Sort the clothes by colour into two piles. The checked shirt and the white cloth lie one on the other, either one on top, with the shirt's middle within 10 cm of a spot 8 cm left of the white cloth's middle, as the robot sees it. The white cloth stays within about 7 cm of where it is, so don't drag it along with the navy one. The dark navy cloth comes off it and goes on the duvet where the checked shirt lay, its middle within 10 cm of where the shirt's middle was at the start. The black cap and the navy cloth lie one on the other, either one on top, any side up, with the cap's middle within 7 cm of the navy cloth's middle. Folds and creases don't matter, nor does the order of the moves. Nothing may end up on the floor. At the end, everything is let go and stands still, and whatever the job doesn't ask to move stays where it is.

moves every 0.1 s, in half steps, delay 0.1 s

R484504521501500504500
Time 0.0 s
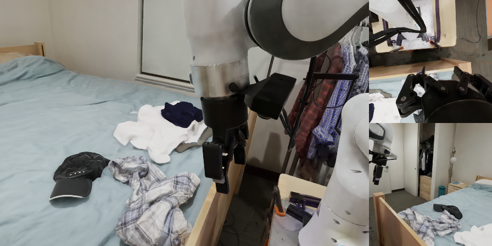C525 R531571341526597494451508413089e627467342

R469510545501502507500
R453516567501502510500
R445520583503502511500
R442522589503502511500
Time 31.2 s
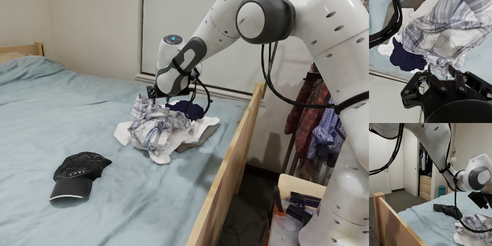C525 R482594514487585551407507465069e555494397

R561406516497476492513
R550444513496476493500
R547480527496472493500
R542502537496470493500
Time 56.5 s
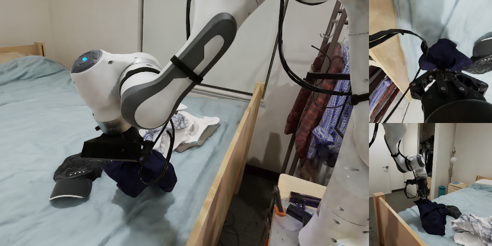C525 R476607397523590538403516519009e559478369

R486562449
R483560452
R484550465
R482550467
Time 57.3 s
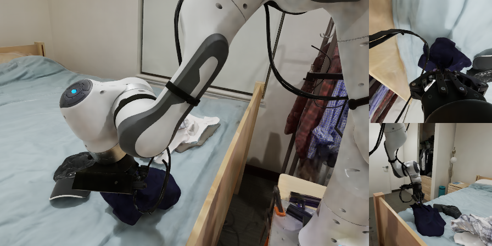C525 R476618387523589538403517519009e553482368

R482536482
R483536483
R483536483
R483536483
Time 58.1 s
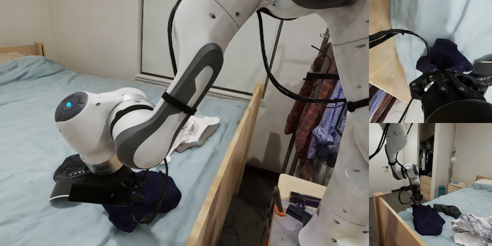C525 R475622384523589539403517519009e550484368

R487524493
R487524493
R490522493
R493518493
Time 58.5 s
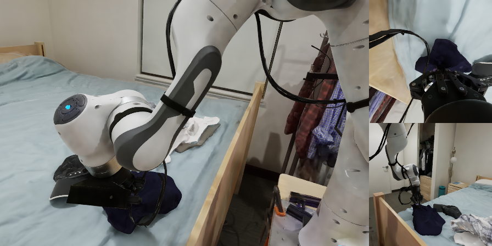C525 R474623383522589539403516519009e549485368

R497512494
R499506496
R501504496
hold
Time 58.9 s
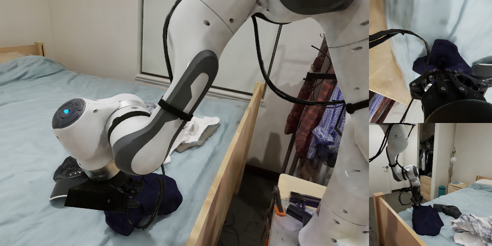C525 R473625383522590539403515519009e548486368

hold
hold
hold
hold
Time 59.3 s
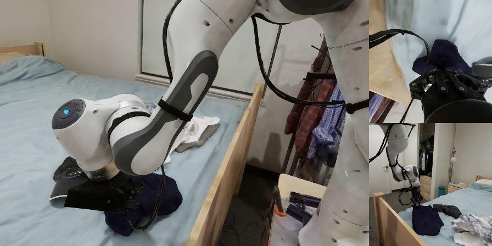C525 R473625383522590539403515519009e547487368

hold
hold
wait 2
R503498500499500499540
R503498500499500499540
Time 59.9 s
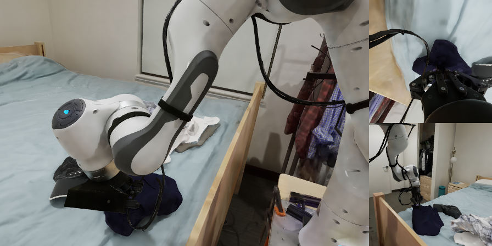C525 R473625383521590538403515519011e547487368

R504498501499500499538
R506498503499500499528
R507498504500500497518
R504498504500500497508
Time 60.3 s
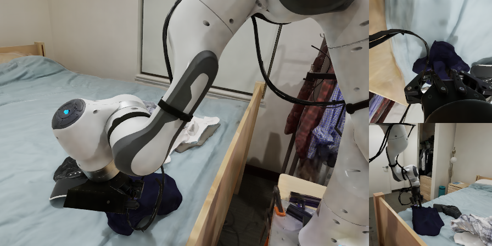C525 R473625382522590538403515519049e547487368

R500494506
R500492506
R500492506
R499492504
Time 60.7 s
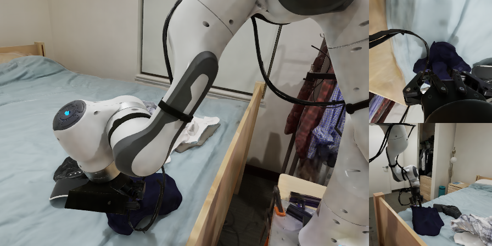C525 R473626382522590538403515520049e547487368

R499492504
R499492504
R497492503
R499494501
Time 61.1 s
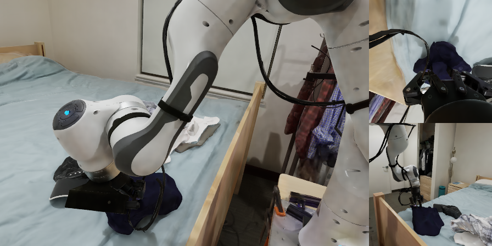C525 R473625383522590538403516520049e547487368

R499496501
hold
hold
hold
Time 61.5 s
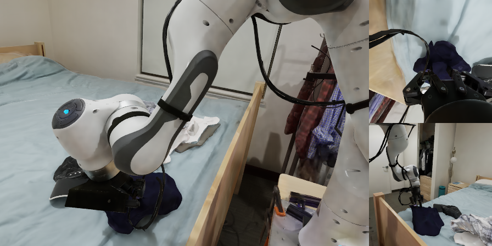C525 R473625383522590538403516519049e548486368

R496472496
R492448492
R484406490500500503510
R480374489500500503510
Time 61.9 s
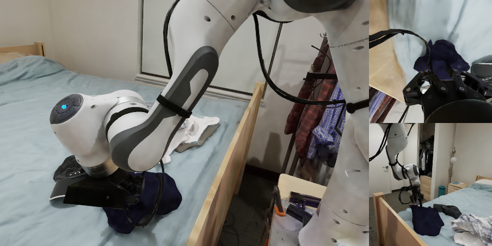C525 R472619382523590538403516519051e550484367

R472372523499506507511
R466384557494512511500
R466428585493514513500
R469468596493516513500
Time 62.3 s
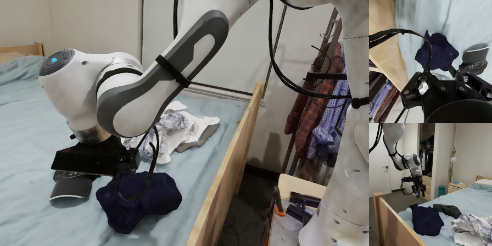C525 R467600388520591536403512523062e556479366

R470498598493516510500
R473512566494512508500
R465518561494512511500
R458520565493512513500
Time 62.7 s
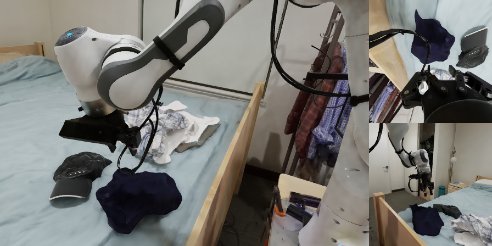C525 R466597401519593532405509530062e558479371

R453520578493514516500
R459518564493510513500
R459522569493510513500
R456524572493512513500
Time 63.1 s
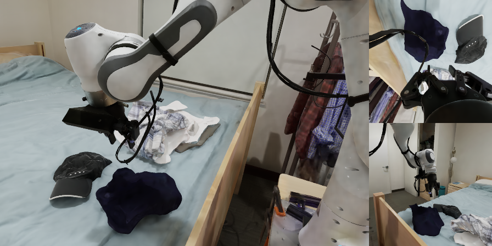C525 R462597412516595528407506536062e557481374

R452526582494514514500
R458526568496510513500
R459534569496510513500
R458542571496508510500
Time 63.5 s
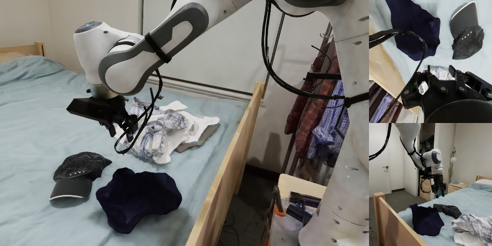C525 R459598423513596525409502542062e555484379

R456548581496510510500
R460544565497508508500
R462554567497504508500
R462564567499502507500
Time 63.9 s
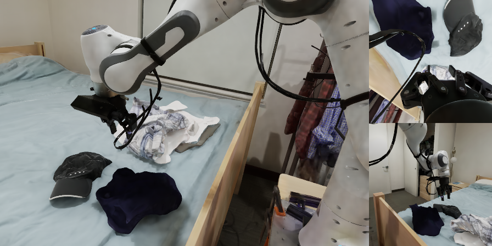C525 R456602433512597522411500545062e552489384

R460572574
R466562559
R466568559
R466572562
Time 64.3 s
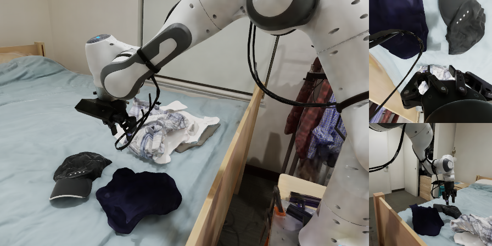C525 R454610442511597521411500546062e548495388

R465578569
R469568557
R476566564
R482562569
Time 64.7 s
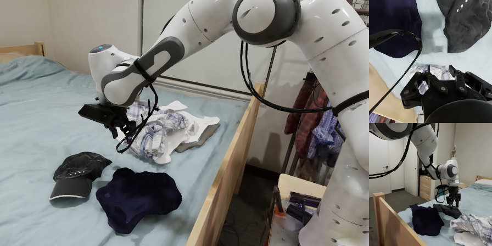C525 R453618450511597521411500546062e545502393

R493552575
R501544575
R509532571
R516522566
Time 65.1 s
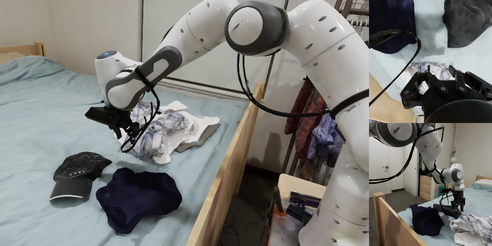C525 R455622460511597521411500546062e544507397

R520516562
R521514561
R524514561
R527514564
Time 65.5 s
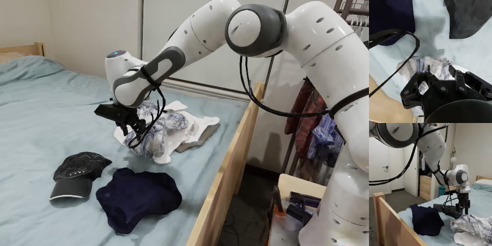C525 R459622468511597520411500546062e546508400

R523516557
R527516558506498500500
R530518558506498500500
R530518558506498500500
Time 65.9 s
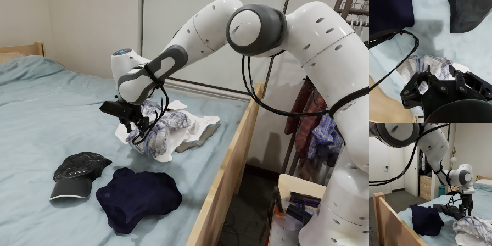C525 R462621472510598520411500546062e548508401

R527520552506498500500
R524520549506498500500
R523522545506498500500
R521522544506498500500
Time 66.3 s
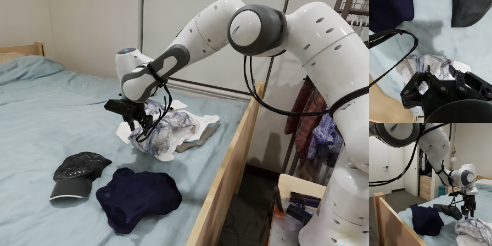C525 R464621476510598519411500546062e549508403

R523522545506498500500
R523522545506498500500
R524522547506498500500
R521524544506498500500
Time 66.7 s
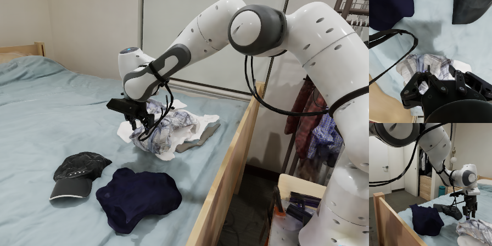C525 R466621478510598519411500546062e549508403

R518524538507500499500
R516524533507500499500
R513524530507498499500
R513524530507498499500
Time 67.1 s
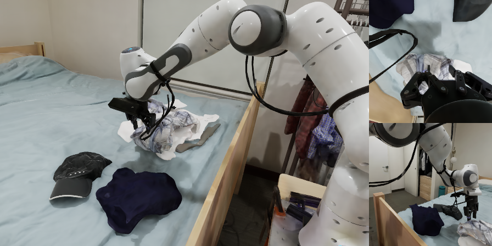C525 R466621479510598519411500546062e550508404

R513524530507498499500
R511524525506498500500
R510524524
R509524523
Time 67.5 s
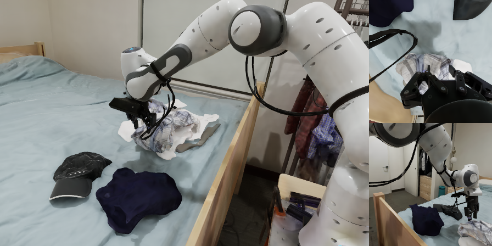C525 R467621480509598520411499546062e550508404

R509524520
R509524520
R509524520
R509524520
R509524520
R509524520
R509524520
R509524520
R509524520
R501502510504500499507
R496478499504500499507
R480444477504500499518
R469410455504500499513
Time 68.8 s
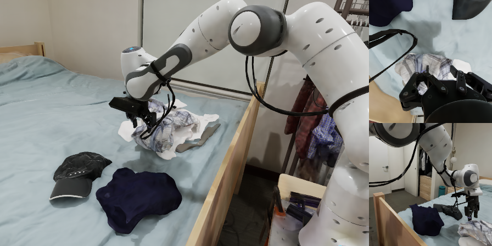C525 R466619481509597521411498546072e550507403

R455406435504494499516
R448416419503488500507
R452440418501486501506
R453470414500480503500
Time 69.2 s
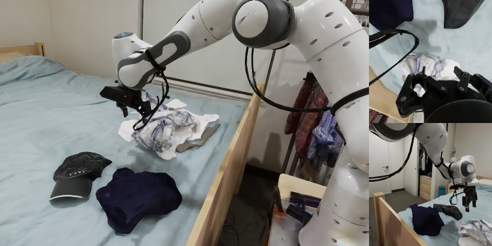C525 R457606473506597524409496541089e549502398

R455490412500474503500
R452500415500472506500
R446506415501468507500
R443508415504468507500
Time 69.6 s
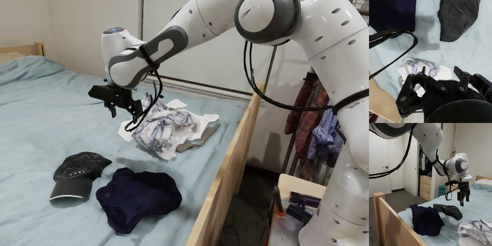C525 R449605463501597524404494528089e548500394

R442508414504466507500
R460504435506476506500
R459504436506474506500
R455504435504472507500
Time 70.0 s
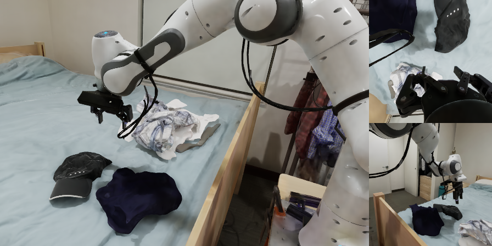C525 R441606453494597524402491515089e546500392

R446506424504468507500
R458504438506476506500
R456508436506476506500
R456510439504476507500
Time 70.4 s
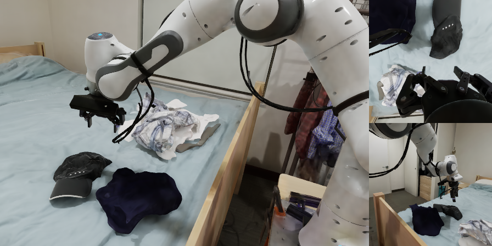C525 R434606445489596524401488502089e545500390

R455512441504476507500
R458512446503480506500
R465514453503484506500
R469512460503486506500
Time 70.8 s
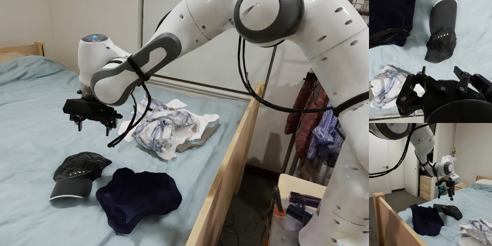C525 R429607438484596523401485492089e544500389

R472510466504486504500
R475510469503488503500
R475510469503490503500
R473508470501490504500
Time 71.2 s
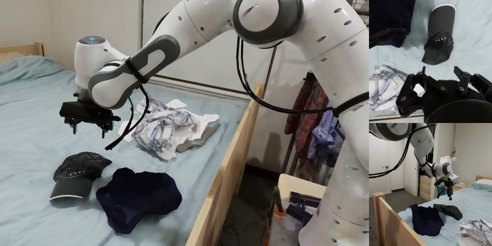C525 R427608435482596523402485487089e543501388

R472508472503490506500
R473508473503490506500
R477508477503494503500
R482508482503496503500
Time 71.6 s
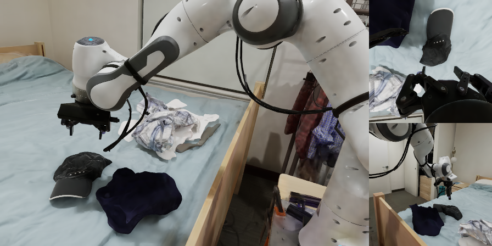C525 R425608433480596522403484483089e543501388

R483508483
R483506486
R484506487
R484506487
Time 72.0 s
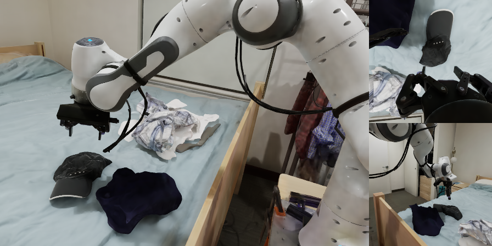C525 R424608432480595522403484482089e543501388

R486506489
R490504493
R494502497
hold
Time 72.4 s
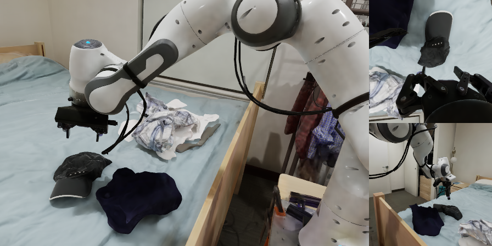C525 R423609431479595523403483481089e542502388

hold
hold
hold
hold
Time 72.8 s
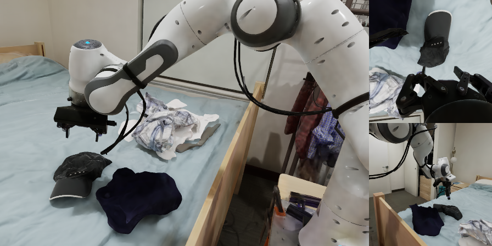C525 R422609431479595523403483482089e542503388

hold
R497524506
R492548511499500499500
R486572520497502500495
R482590527497502500495
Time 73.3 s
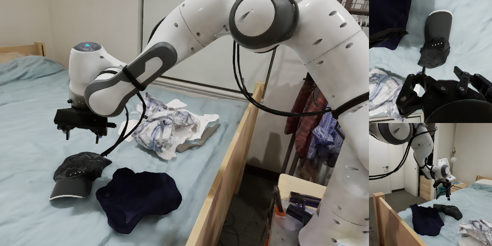C525 R422613431479595522403483482087e540506389

R479592530
R477590531499502499500
R475584531
R472574528
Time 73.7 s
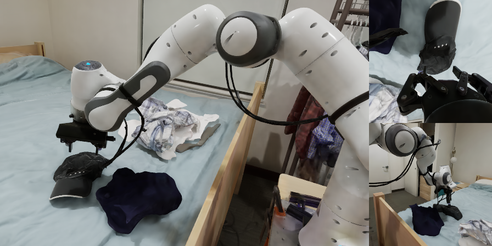C525 R421627435481596521403483485083e537516391

R473568524
R479546518
R480538517
R482532516
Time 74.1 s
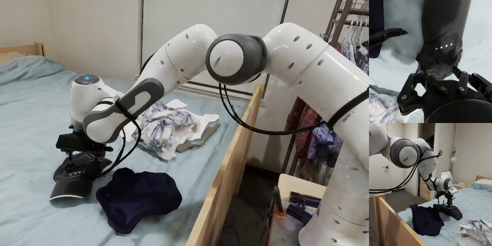C525 R419637437481596521402483486083e534525392

R484530516
R487526513
R489524511
R490520510
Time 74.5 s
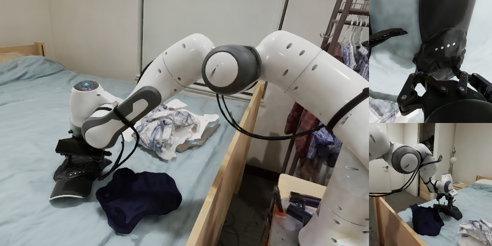C525 R417641438480596521402483487083e533530392

R492518511
R493518510
R493520510
R496524510
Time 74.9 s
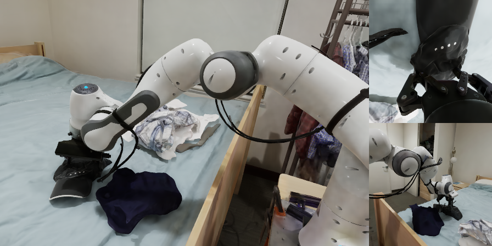C525 R416642439480596521403482486084e532533392

R497522508500496497460
R499520507500496497460
R497518506500494497460
R496518501500494500460
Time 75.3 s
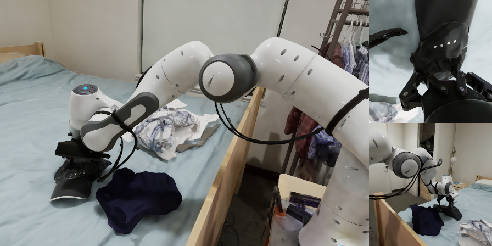C525 R416643440481596522402483487060e532534392

R497520497500494500460
R497522494499494499460
R496522493499494499461
R496522490499494499472
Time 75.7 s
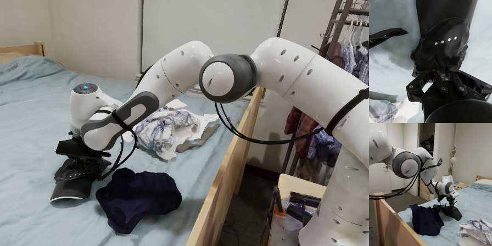C525 R416642441481596523402483487019e532534392

R494522489497494500482
R494522489497494500485
R494522489497494500487
R494522489497494500487
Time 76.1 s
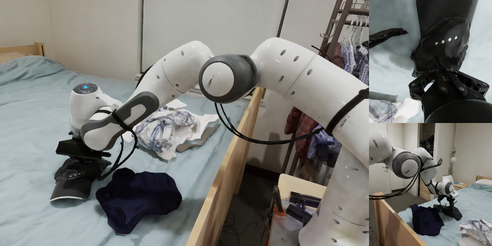C525 R416643441481595523402484486012e532534392

R494522489497494500488
R494522489497494500490
R494522489497494500490
R494520489497494500490
R494520489497494500490
R494520489497494500490
R494520489497494500490
R494520489
R494520489
R494520489
R494520489
R494520489
R494520489
R494520489
R494520489
R494520489
R494520489
R494520489
R500500486
R503478483
R510442479
R517406475
R534378469
R549358467496496496490
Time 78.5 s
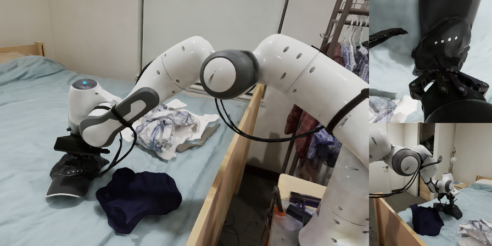C525 R414634440478595523403481485012e533527391

R569356462494498494490
R586360459496498493490
R602374455494498492490
R612382450494500492490
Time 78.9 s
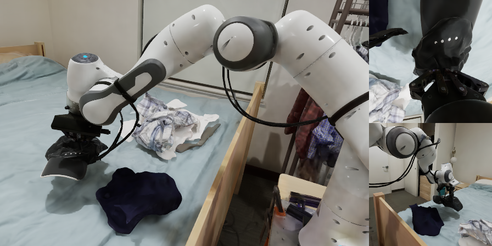C525 R417614437477594524403480484011e538511389

R607404452493500490490
R600422456494500492490
R582452466494500492490
R565476474493500493490
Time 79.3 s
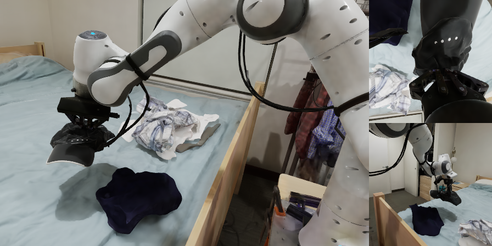C525 R426601433478595524403481484011e545497386

R551490480494500494490
R538496484494500494490
R533496487494500497490
R528492489494500497490
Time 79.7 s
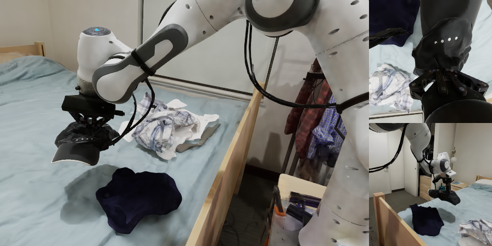C525 R429601432479595523403483484011e548494385

R524490490
R517490494
R510494496
R504498499
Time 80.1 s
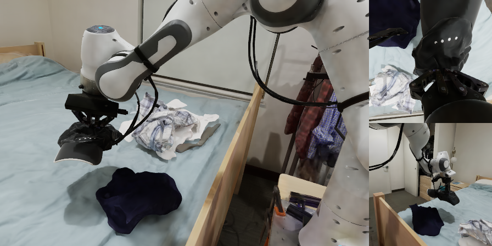C525 R432599431480596521403483485011e549492385

hold
R497504500
R496504501
R496502501
